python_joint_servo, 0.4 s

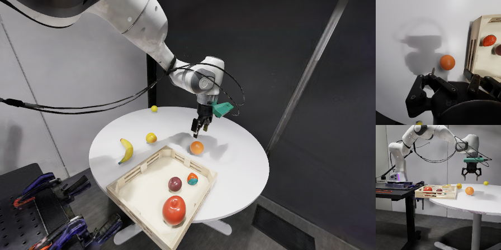R joints -8 50 -7 -76 7 125 -104, 723 -163 118, 0 1 -100, -100 2 0, 84. Camera 194 -423 476, 74 48 -47, 59 -80 11
arm.servo_j([-0.141, 0.881, -0.116, -1.318, 0.123, 2.188, -1.822])
arm.gripper.move(0.084)

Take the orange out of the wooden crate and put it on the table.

arm.servo_j([-0.137, 0.858, -0.118, -1.351, 0.120, 2.196, -1.819])
arm.gripper.move(0.083)
